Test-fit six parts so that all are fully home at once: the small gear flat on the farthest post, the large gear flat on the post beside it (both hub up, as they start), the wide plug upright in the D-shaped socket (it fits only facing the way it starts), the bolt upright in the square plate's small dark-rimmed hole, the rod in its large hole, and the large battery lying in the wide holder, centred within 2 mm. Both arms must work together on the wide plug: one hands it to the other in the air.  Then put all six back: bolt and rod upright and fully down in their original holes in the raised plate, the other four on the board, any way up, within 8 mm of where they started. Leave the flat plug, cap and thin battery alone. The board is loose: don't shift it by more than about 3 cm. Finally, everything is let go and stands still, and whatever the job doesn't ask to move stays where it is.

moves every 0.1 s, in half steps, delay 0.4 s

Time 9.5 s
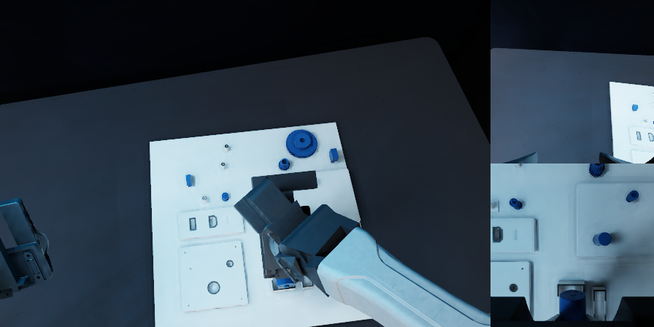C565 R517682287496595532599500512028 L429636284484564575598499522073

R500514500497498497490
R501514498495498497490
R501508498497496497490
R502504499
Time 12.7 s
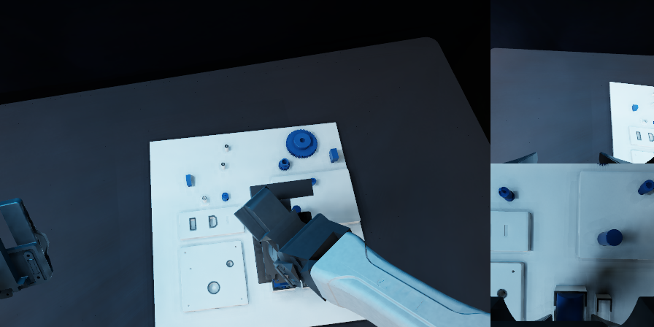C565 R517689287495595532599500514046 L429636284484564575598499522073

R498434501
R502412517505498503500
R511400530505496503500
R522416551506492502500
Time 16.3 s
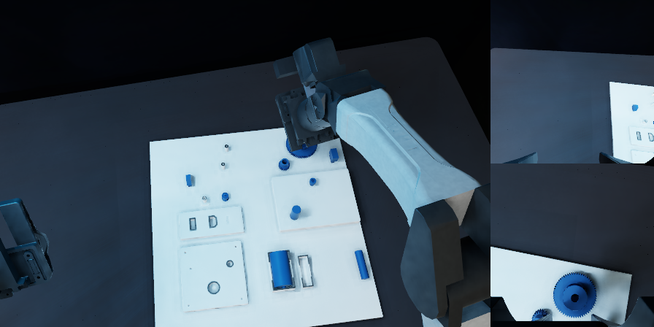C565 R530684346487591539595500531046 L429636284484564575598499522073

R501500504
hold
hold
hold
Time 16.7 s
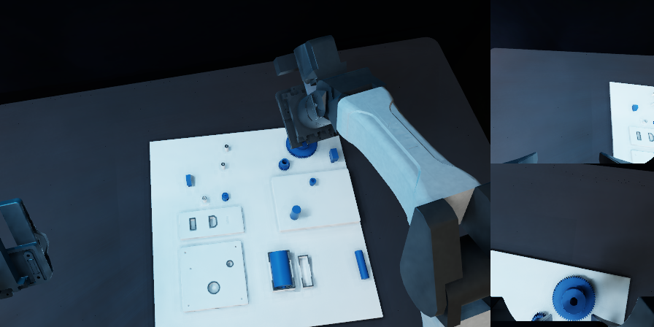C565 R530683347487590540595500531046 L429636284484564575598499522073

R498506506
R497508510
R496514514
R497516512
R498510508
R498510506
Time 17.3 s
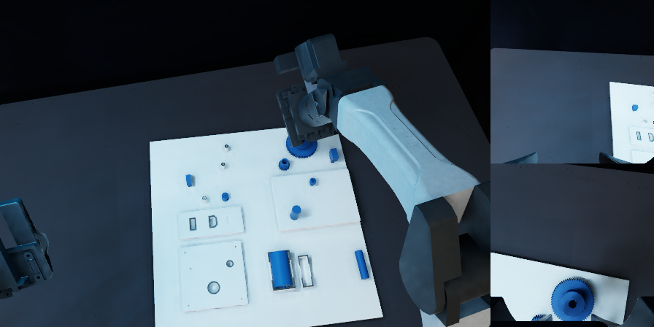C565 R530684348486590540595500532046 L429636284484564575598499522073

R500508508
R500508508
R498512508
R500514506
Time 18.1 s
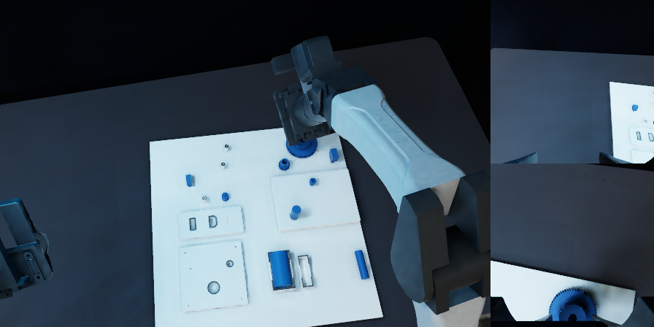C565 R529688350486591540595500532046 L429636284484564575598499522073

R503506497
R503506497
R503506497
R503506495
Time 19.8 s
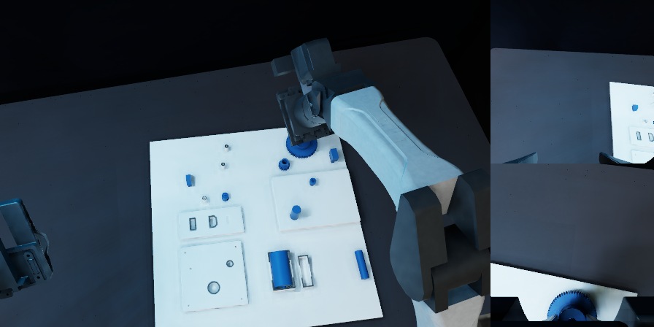C565 R529689351486591540595500532030 L429636284484564575598499522073

R500488500
R500476500
R501460498
R500446500
R499432502
R499424502
R478430490
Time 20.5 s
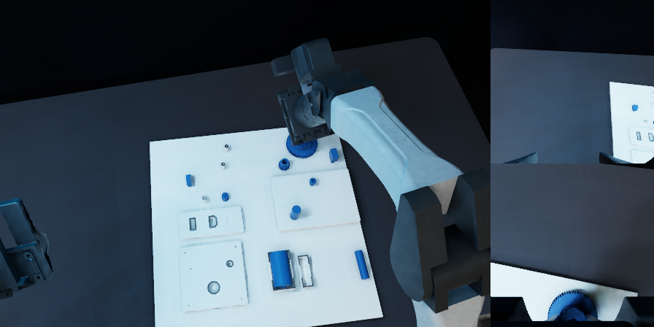C565 R529689350487591539595500532030 L429636284484564575598499522073

R454436478500498500490
R432448468500496500490
R409458462502494501490
R413468463
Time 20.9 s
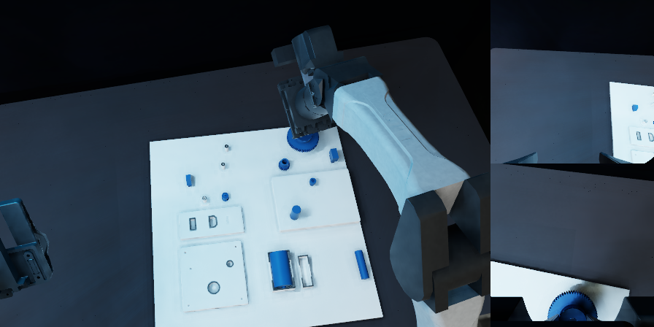C565 R529681351486591540595500532030 L429636284484564575598499522073

R416474466501498502490
R422474473503500503490
R427476479
R427488479502502501490
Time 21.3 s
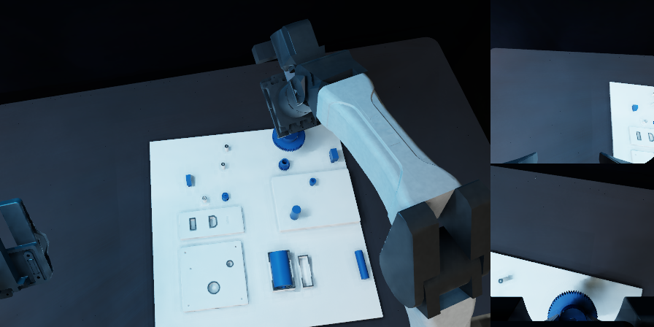C565 R517678346484591539593500537030 L429636284484564575598499522073

R424502476500500500490
R430510473
R441516474
R456514480
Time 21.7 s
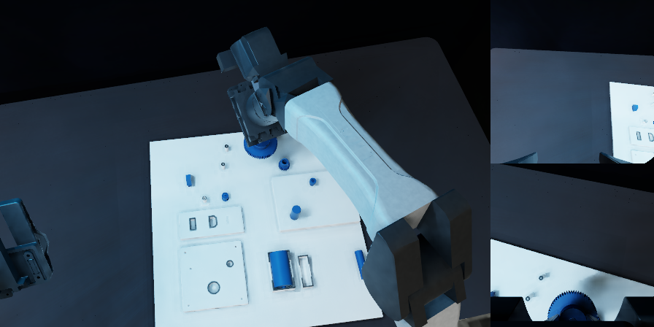C565 R505674343482590541592501540030 L429636284484564575598499522073

R464510488501504498490
R471506492
R476500496
R484504498
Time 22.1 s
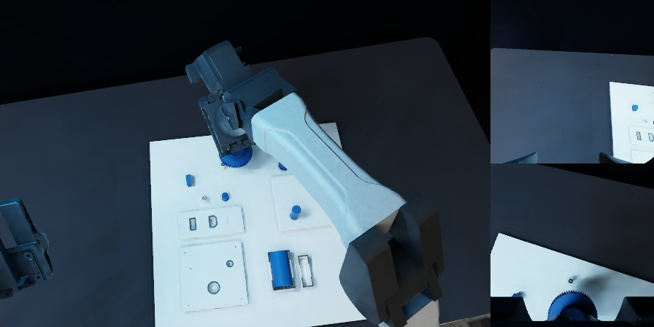C565 R495677339481590539591501542030 L429636284484564575598499522073

R488506499
R489510501
R489516501
R489522501
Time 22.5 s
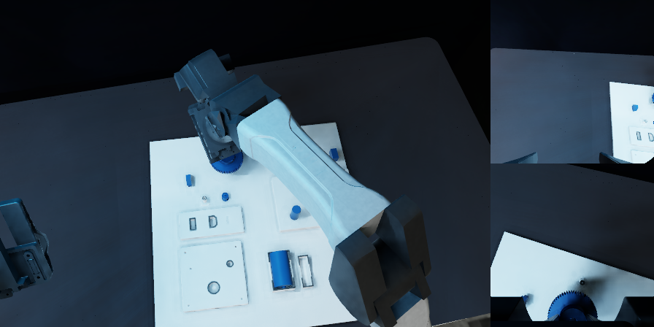C565 R491679338482590539591500542030 L429636284484564575598499522073

R490524499
R490520497
R490512499
R487508501
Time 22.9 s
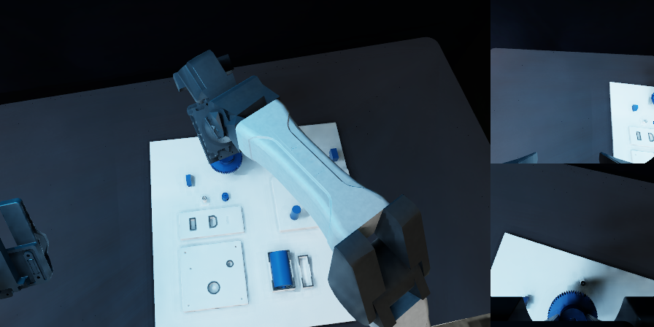C565 R491680338482590539591500542030 L429636284484564575598499522073

R487506501
R490506499
R490506499
R494504498
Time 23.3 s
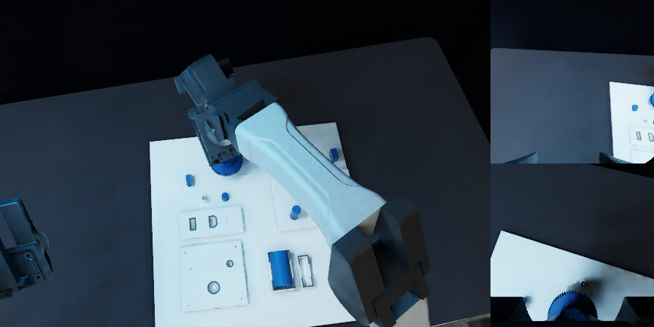C565 R491682338482590539591500542030 L429636284484564575598499522073

hold
hold
hold
hold
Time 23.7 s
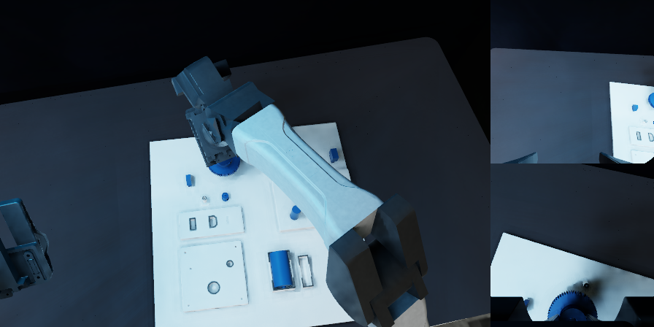C565 R490682337482590540591500541030 L429636284484564575598499522073

hold
R502504501
R502508501499496498490
R502512501
R502516501
R502514501499496498490
R502514501499496498490
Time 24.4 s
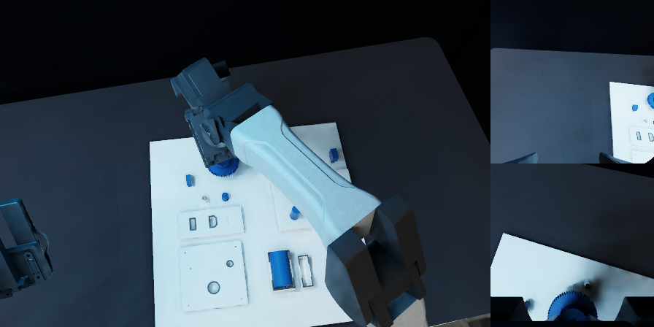C565 R490683337482590540591500541030 L429636284484564575598499522073

R502512501
R502512501499496498490
R502510501
R502510499497496497490
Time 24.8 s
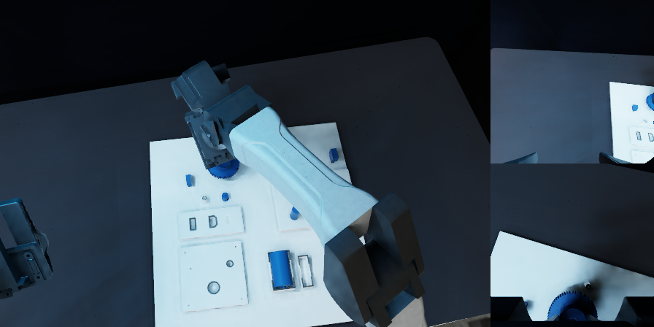C565 R490685337483591539591500541030 L429636284484564575598499522073

R502510499
R502510499
R502506499
R502502499
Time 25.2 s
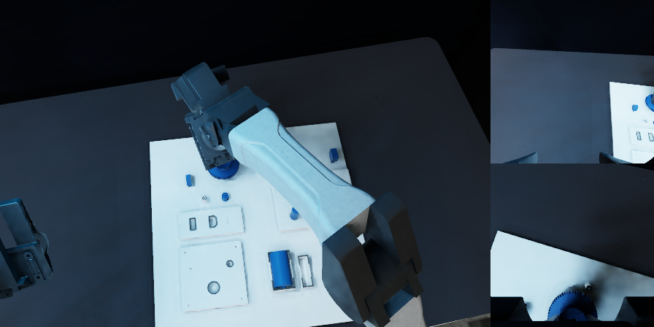C565 R490686337483591539591500541030 L429636284484564575598499522073

R502504501
R502508501
R500510500
R500512500499496498490
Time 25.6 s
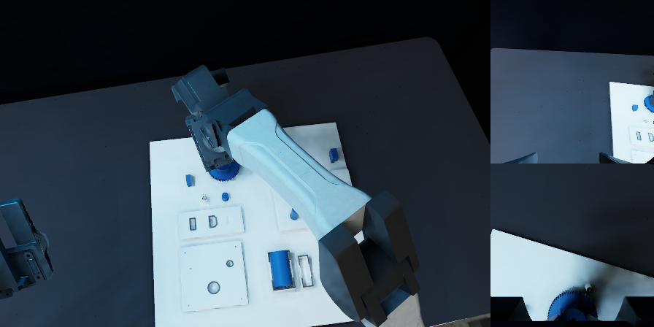C565 R490688337484591538591499540030 L429636284484564575598499522073

R499510502
R499508502
hold
hold
hold
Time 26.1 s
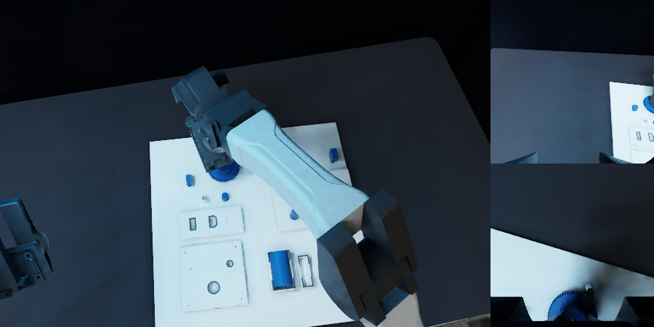C565 R490689337484591538591499540030 L429636284484564575598499522073

hold
hold
hold
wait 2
R501502498498500499517
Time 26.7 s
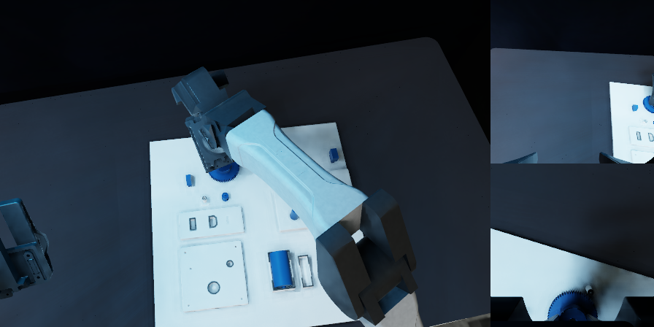C565 R490689338484591538591499541030 L429636284484564575598499522073

R501502498498500499517
R501502498498500499515
hold
R502496499
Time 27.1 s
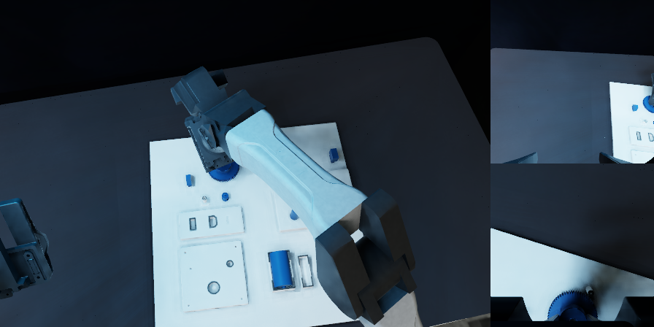C565 R490689338484591537591498542031 L429636284484564575598499522073

R502496499
R501496498
R501484498
R501472498
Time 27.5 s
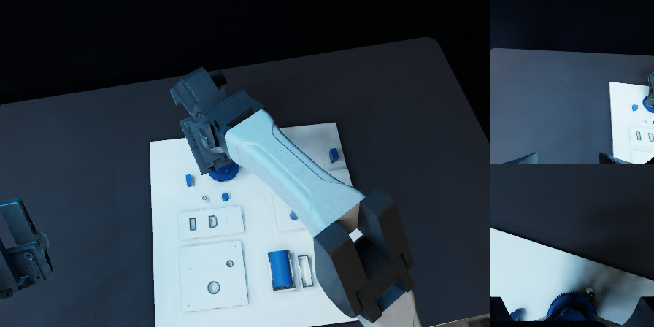C565 R490690338485592537591498542047 L429636284484564575598499522073

R502454499
R501440498
R527434493505500503500
R555438486507502504500
R581452476507500504500
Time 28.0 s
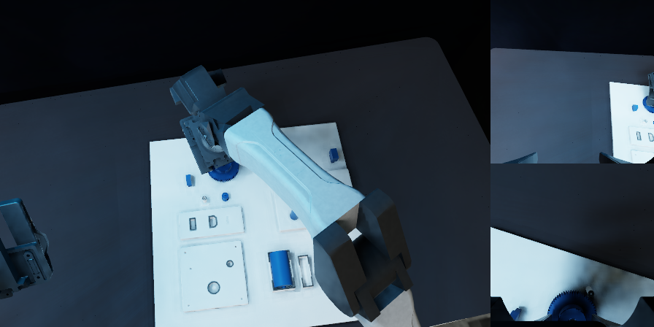C565 R490688338485592536591498542047 L429636284484564575598499522073

R588438494517502513500
R575428515526502519500
R566434524532500521500
R558446523532498521500
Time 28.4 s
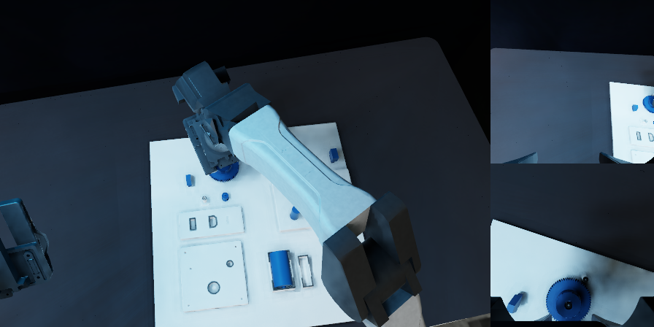C565 R497686332488594532590497543047 L429636284484564575598499522073

R551460518528496518500
R542468519523496514484
R533470525524496512484
R525470523522498512500
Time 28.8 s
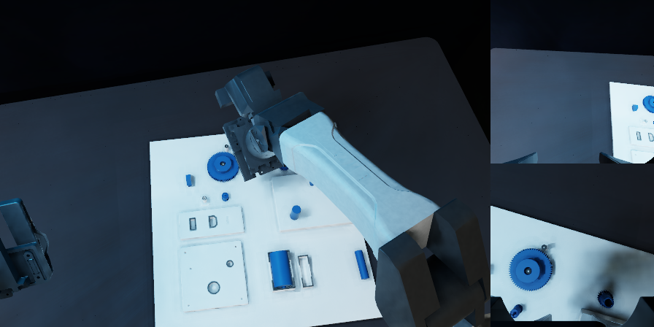C565 R510683331486592536592498540047 L429636284484564575598499522073

R520470518520498511506
R512464516518498511500
R503466519516498508500
R496468522516498508500
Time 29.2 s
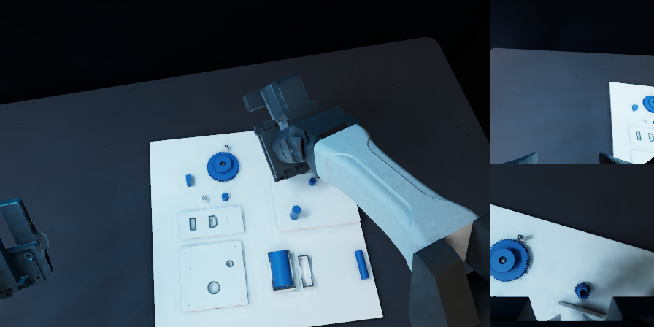C565 R520685331483590540592499540033 L429636284484564575598499522073

R492474521514498508500
R494480521513498507500
R497486520511500507500
R497490518511500505500
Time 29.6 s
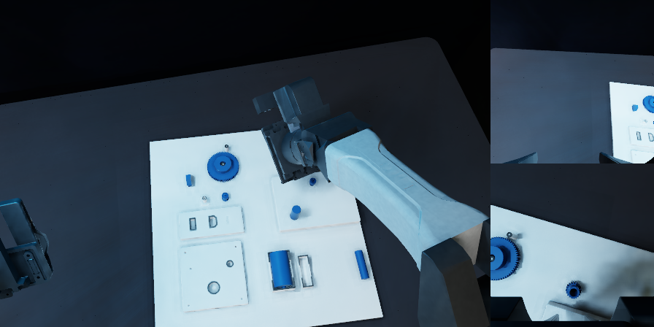C565 R522685332482589542591499540030 L429636284484564575598499522073

R498490516509500504500
R499492512507500504500
R500492508505500503500
R502494509505500503500
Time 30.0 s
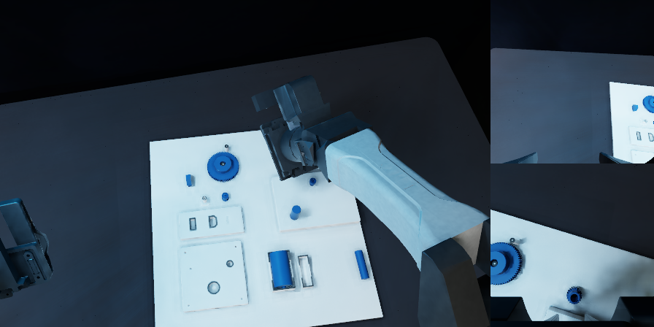C565 R521685334480588544591500541030 L429636284484564575598499522073

R500494508505500503500
R500494506505502503500
R501496502
R502496499
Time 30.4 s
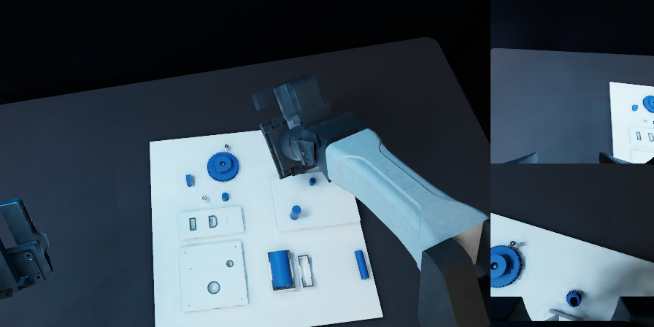C565 R521684335480587545591500541030 L429636284484564575598499522073

R500492500
R499488502
R499488502
R500488500
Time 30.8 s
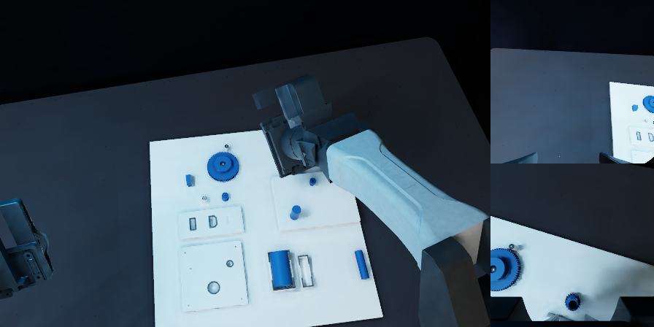C565 R521685335479586546591500541030 L429636284484564575598499522073

R499488502
R500488500
R500490500
R500494500
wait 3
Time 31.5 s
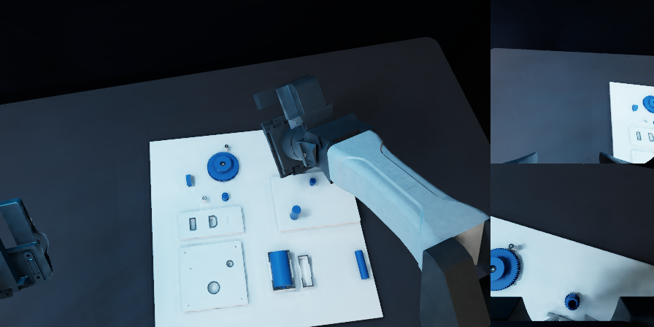C565 R521685335479586547591500541030 L429636284484564575598499522073

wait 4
R497508505
R495514511
R495514511
R494520515
R493524519
R491528520
R491532518
R491528518
R491526518
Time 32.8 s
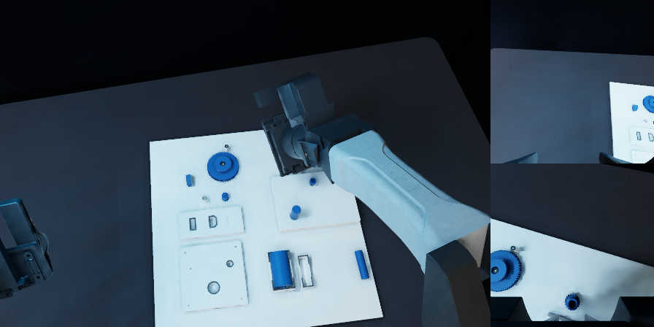C565 R521684336479585548591500541030 L429636284484564575598499522073

R492522516
R494520515
R495518511
R495518511
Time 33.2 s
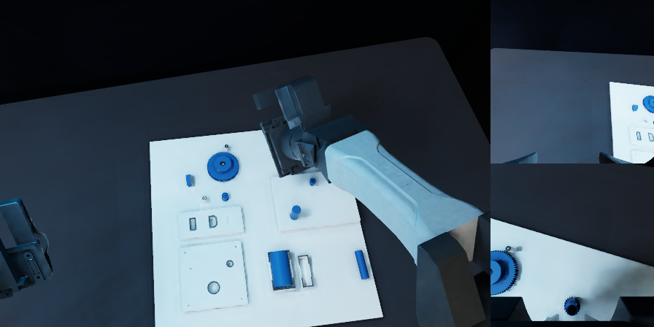C565 R520687337479586547591500541030 L429636284484564575598499522073

R496518509
R496518509
R496514507
R496504507
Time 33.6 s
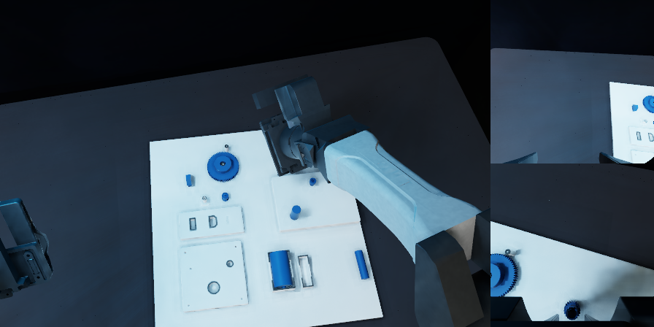C565 R520687337479585548591500541030 L429636284484564575598499522073

R496496507
R497494505
hold
hold
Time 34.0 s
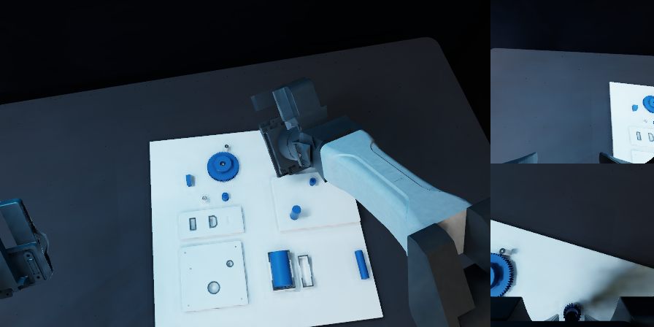C565 R520690338479586546591500541030 L429636284484564575598499522073

hold
R501502498500500500476
R501502498500500500476
R501502498500500500489
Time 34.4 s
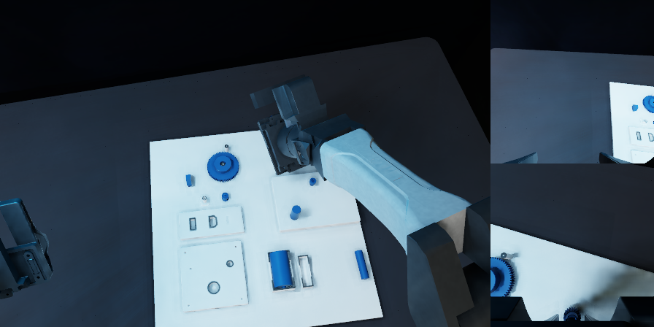C565 R520689339479585547591500541030 L429636284484564575598499522073

R501502496498500499495
R501502496498500499495
R501502496498500499495
R501488498
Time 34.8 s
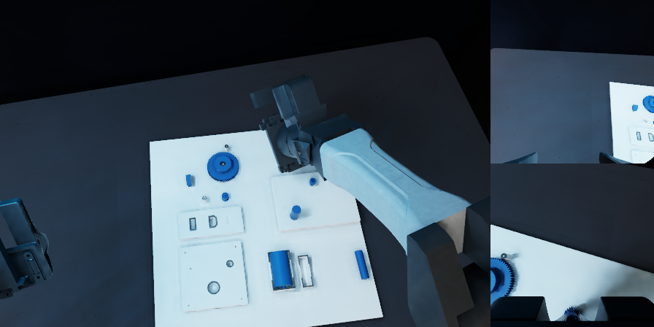C565 R519689339479585548591500541012 L429636284484564575598499522073

R501474498
R501456498
R501442498
R486434498500490500490
R474428497500480500490
R452436502501466498490
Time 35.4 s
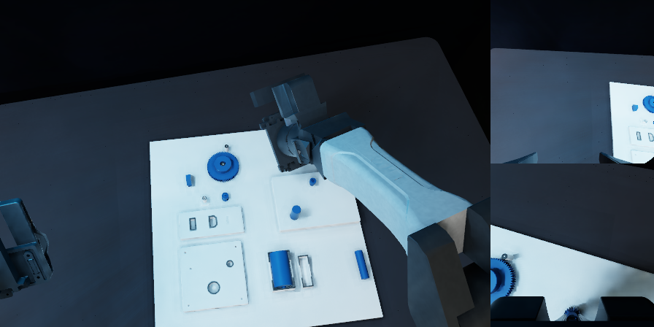C565 R519687339479585548591500541012 L429636284484564575598499522073

R435452504499456498490
R421482500497450495490
R420510491492446492490
R425528486488446489490
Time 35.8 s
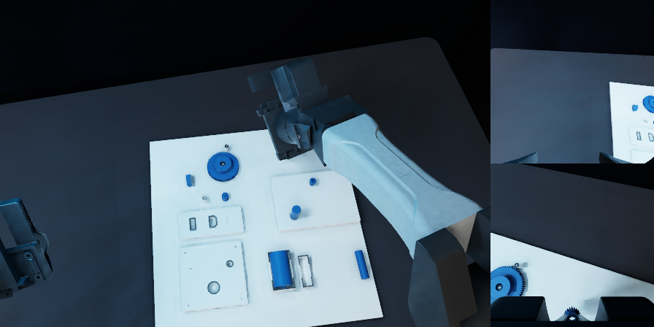C565 R517677343475584549590501544012 L429636284484564575598499522073

R432526490490448489490
R453516490494460492490
R464516486493466494490
R471520486493472494490
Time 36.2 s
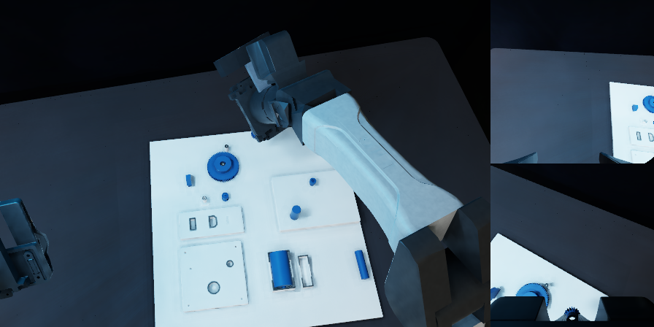C565 R503673347464582544577500564012 L429636284484564575598499522073

R469522492495474495490
R472526489495476495490
R482522483495480495490
R490520483495486495490
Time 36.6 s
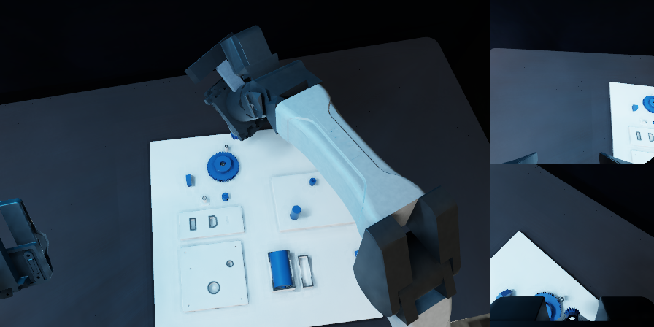C565 R496675348459583538567500574012 L429636284484564575598499522073

R493518486497490495490
R495522488497492497490
R495528488497492497490
R494534490497494497490
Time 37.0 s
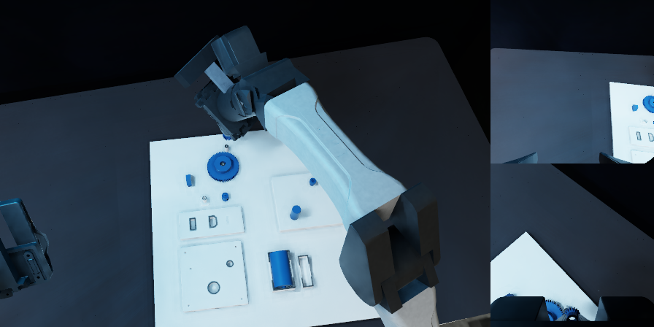C565 R492678349456583533560500580012 L429636284484564575598499522073

R494534490497494497490
R494528490497494497490
R494522492499494498490
R494520492499494498490
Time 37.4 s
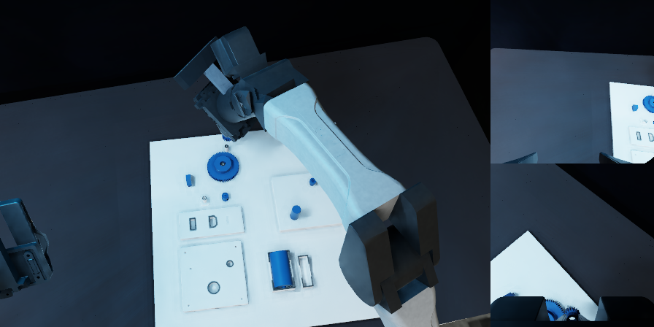C565 R492678348456584533560500580012 L429636284484564575598499522073

R494520490499494498490
R494520490499494498490
R496516491497494497490
R495508495
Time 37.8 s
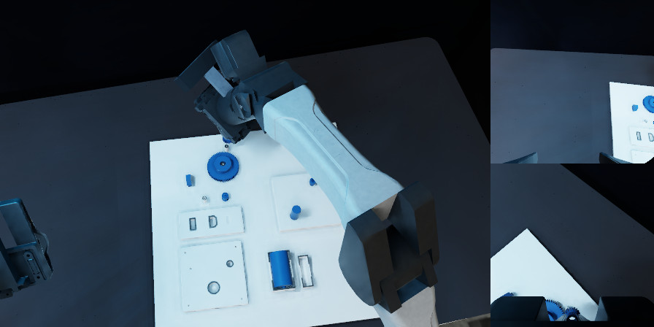C565 R492680348456584533560500580012 L429636284484564575598499522073

hold
R499494502
R501490502
R501490502
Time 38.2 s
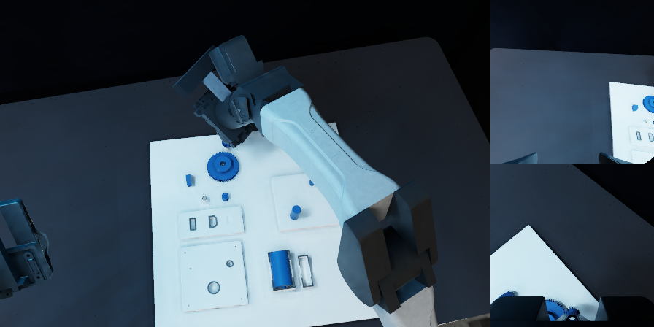C565 R491683347456585530558500582012 L429636284484564575598499522073

R502494501
R502496499
R502498499
hold
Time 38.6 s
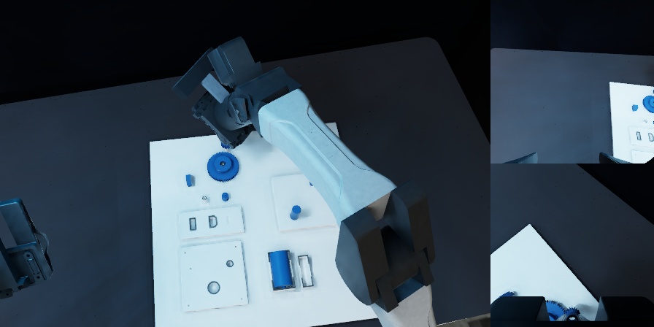C565 R491683347456584531557500582012 L429636284484564575598499522073

R502502499
hold
hold
R500504500498502499490
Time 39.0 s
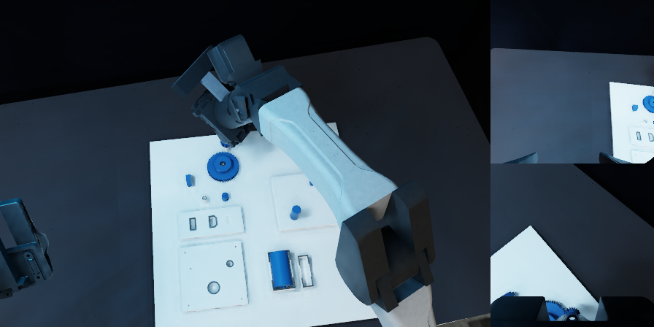C565 R491682347456585530557500582012 L429636284484564575598499522073

R500508500496504501490
R500512500
R501516498
R501516496496502499490
R501518496494504498490
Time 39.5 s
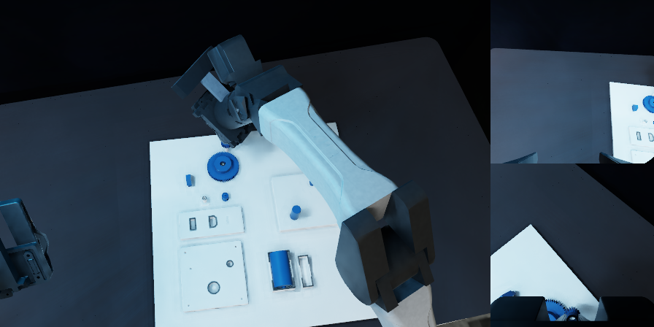C565 R491682347456585530557500582012 L429636284484564575598499522073

R501520496494504498490
R502518499496504499490
R502512499
R500508500
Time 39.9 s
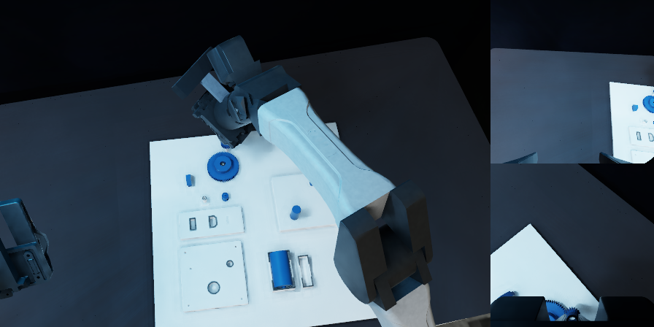C565 R491683347457585529557501582012 L429636284484564575598499522073

R500510500498504499490
R502512501
R502514501
R500516500
